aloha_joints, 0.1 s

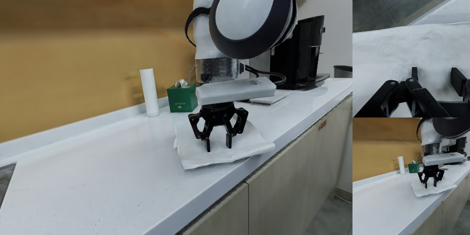R joints 1 16 10 -134 -7 152 49, 518 111 18, 4 0 -100, 53 85 2, 46. Camera 241 403 242, 80 -51 -32, -57 -81 -14
[0.025, 0.274, 0.179, -2.337, -0.121, 2.657, 0.852, 0.55]

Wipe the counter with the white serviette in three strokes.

[-0.071, 0.225, 0.160, -2.461, -0.082, 2.694, 0.700, 0.55]
